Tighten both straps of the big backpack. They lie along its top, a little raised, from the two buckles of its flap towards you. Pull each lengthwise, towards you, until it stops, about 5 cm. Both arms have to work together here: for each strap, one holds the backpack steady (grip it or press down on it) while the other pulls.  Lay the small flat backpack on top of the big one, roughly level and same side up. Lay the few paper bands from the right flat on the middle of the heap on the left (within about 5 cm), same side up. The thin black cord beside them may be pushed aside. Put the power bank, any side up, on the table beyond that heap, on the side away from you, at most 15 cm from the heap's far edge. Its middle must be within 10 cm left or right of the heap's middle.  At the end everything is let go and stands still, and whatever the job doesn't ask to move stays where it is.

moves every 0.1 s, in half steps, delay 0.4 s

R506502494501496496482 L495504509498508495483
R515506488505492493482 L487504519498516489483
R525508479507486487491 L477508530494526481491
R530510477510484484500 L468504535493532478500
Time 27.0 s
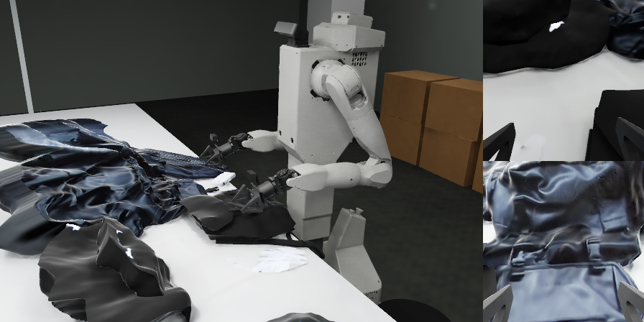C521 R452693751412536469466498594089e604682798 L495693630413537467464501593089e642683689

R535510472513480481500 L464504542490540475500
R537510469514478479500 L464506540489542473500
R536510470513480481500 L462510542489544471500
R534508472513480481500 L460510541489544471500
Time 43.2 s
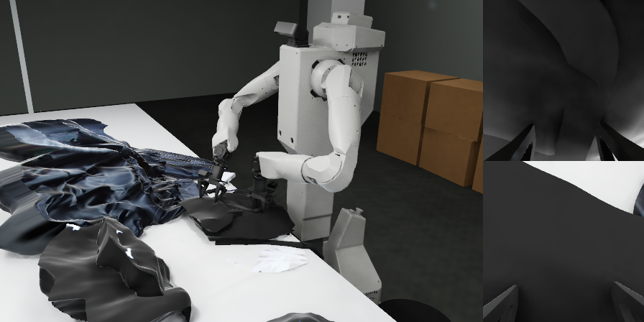C521 R461716692467584457420499560088e489650822 L521725683500600499578500437064e580649595

R473470605495516507500 L480426508502496501500
R472488620500516506500 L465412515502492501500
R473490616498516506500 L438428544506484500500
R475486610495514507500 L419450573508478501500
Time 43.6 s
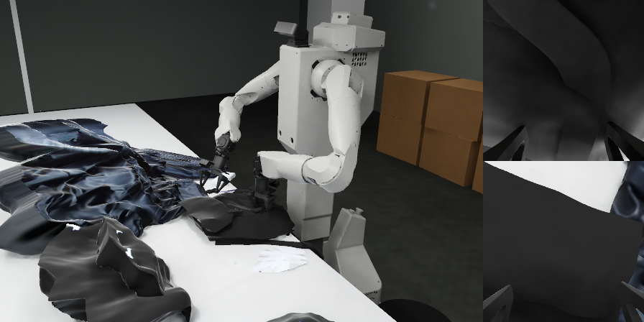C521 R463704697462582457424499565089e491648828 L522723684500600500577500437065e579649596

R474484609495514507500e553450585 L412470592511474500500
R474486614497514508500e556446582 L415478595510474497500
R480492614498514506500 L414480592510474497500e405518570
R485498618499514504500 L409478593510474497500e405510570
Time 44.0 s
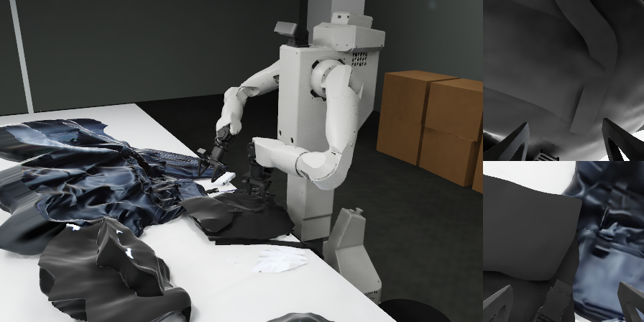C521 R457700720454579459433498574089e499637847 L511707691500600503585501447065e570649599

R482492617498516506500 L406476592511474500500
R485490614497516508500 L409480595511474500500
R493496614495514507500 L424500600510472497500
R495500615495514507500 L434514606510474495500
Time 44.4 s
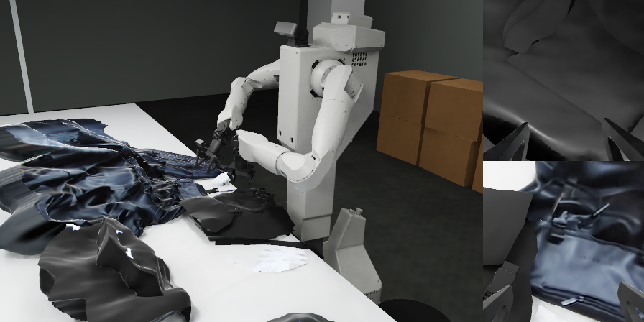C521 R452697741447575462440498580089e508625862 L496704709504599511593501464065e554655613

R496502618498514506500 L443526611510474495500
R499502616500514506500 L445532612510474495500
R497502614498514506500 L450550603510476497500
R497502614498514506500 L456566595510478497500
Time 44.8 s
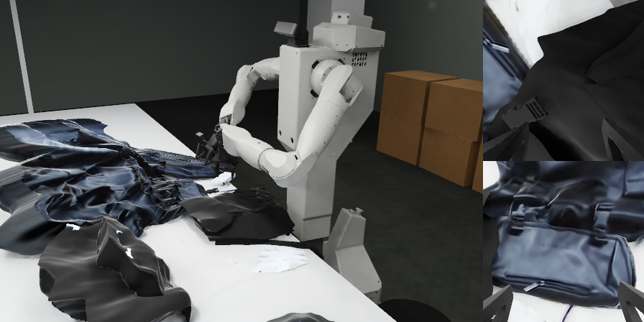C521 R449695762439571464449499586089e517610873 L478702727500598518599503484065e541660630

R497502609498514506500 L481588559506486496500
R496500600498512506500 L499600527504494495500e547550566
R496500582499510504500 L508590503e550544545
R497500567499508504500 L508580496
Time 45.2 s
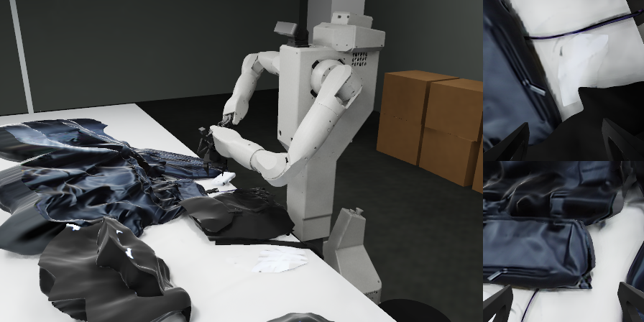C521 R449696783433567468457500590089e524596879 L466710747497597525600503502065e539667649

R499500544499506504500 L510554501
R499502532e498478499 L502532501
R499502515e492486497 L498512499
R504504506 Le509508512
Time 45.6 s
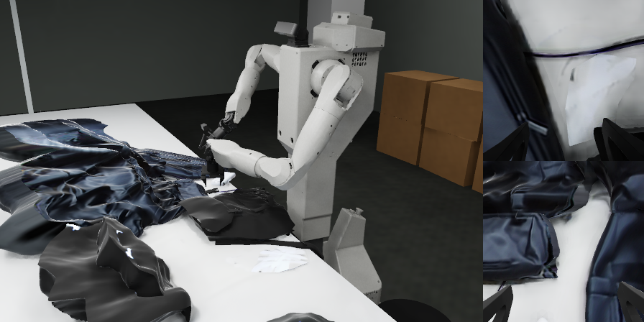C521 R448695800428564472464500593089e529586881 L467728749499597526600500505065e544675660

R513512507 Le507506511
R507508505 L501504503
L506506502
L504504501
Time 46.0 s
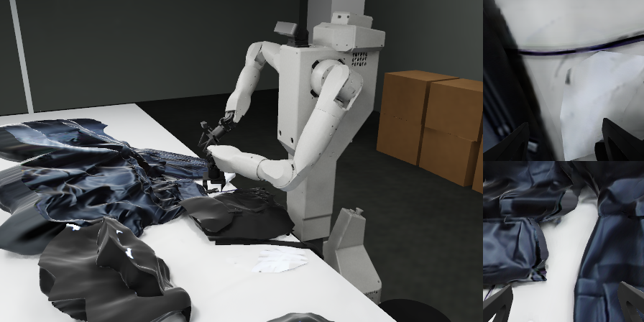C521 R447695803427562473465500594089e530583882 L467731749499597526600500505065e547676662

hold
hold
hold
L500500500498500499494
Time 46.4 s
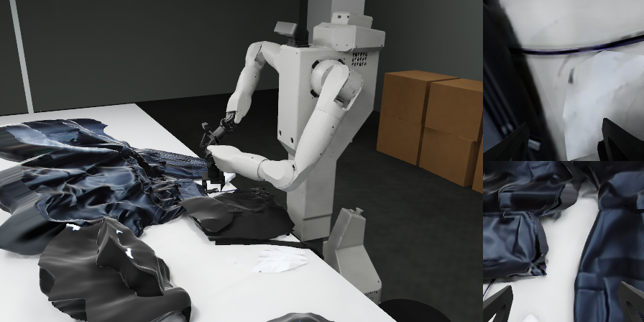C521 R449696803428564473466500594089e529583882 L466731749498597526600500505065e548677663

L500500500500500500494
L500500500500500500488
L498498499500500500488
L500498500500500500488
L498498499500500500488
L498500499500500500488
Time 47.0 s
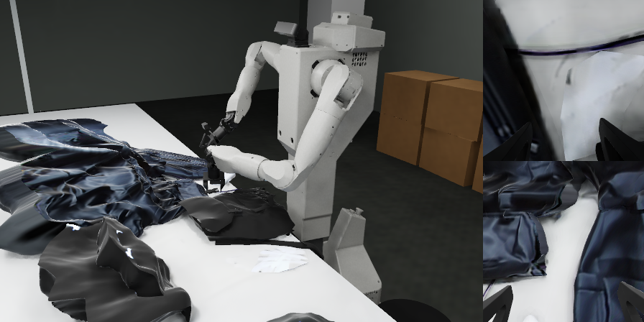C521 R449696803428564473466500594089e529583882 L467732749499597526600500505055e548677663

L498500499500500500490
L500500500500500500495
hold
hold
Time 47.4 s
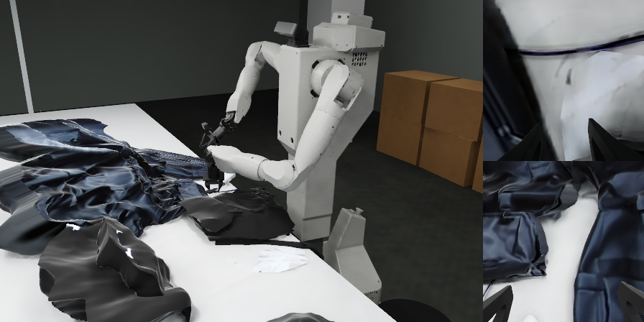C521 R449696803428564473466500594089e529583882 L467732749499597526600500505037e548677663

hold
hold
L501506503500502500500
L501510504500504500500
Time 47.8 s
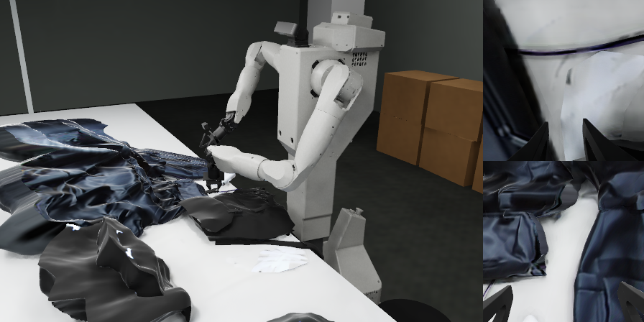C521 R449696803428564473466500594089e529583882 L467732749499597526600500505030e548677663

L501510504
L501512504497504501500
L501514504e512510519
L501516504e517512523
L504516506
L509520505
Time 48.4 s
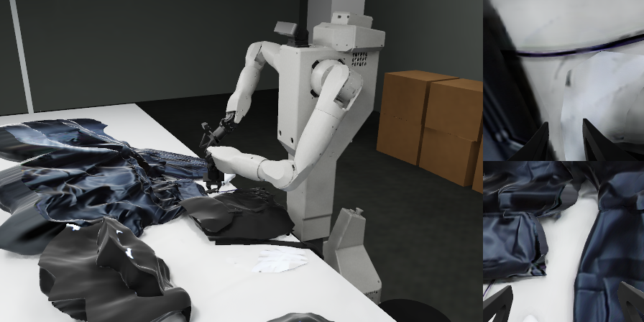C521 R449696803428564473466500594089e529583882 L467733750500597526600500503030e548678664

L504518501
L500516500
L502516501e514510515
L504516501e515510518
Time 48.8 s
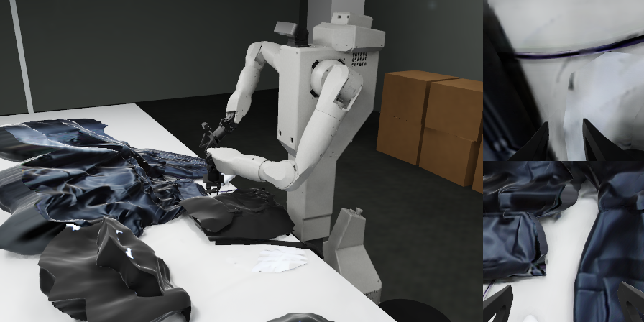C521 R449696803428564473466500594089e529583882 L467736750499597525600500502030e549679667

L505520504
L504522501
L500500500
L500500500
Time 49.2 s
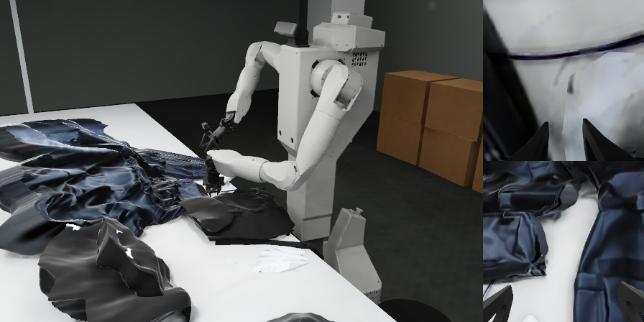C521 R449696803428564473466500594089e529583882 L466738750499597525600500502030e550679668

hold
hold
L501502498500500500495
L501502498500500500495
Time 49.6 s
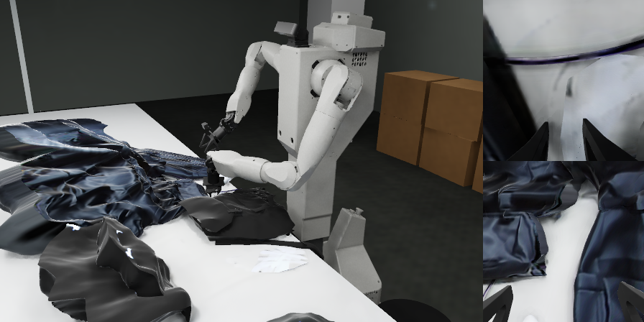C521 R449696803428564473466500594089e529583882 L467739751500597526600500502030e551680670

L500502500500500500492
L500502500500500500492
L500502500500500500492
L503502499500500500492
L503502499501500498492
L504502501501500498494
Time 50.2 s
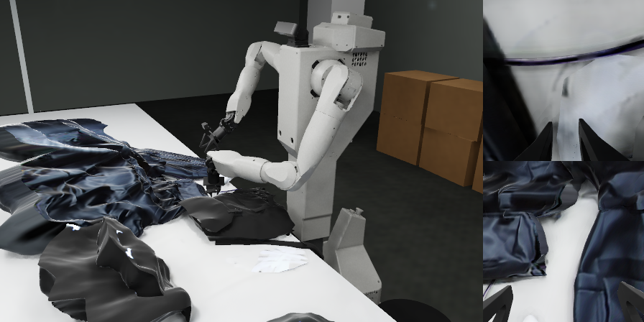C521 R449696803428564473466500594089e529583882 L466739751500597526600500502020e551680670

L502502501501500498495
L502502501500500500495
L503500499500500500495
L502500501500500500506
